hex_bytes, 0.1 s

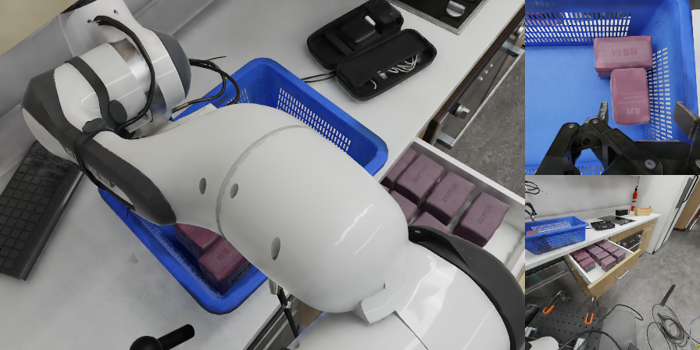R -158 701 351, 19 93 -31, -74 -7 -67, 74. Camera 851, -4 87 50, 100 4 0

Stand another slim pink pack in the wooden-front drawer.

7FE7FE8128047FF7EF183
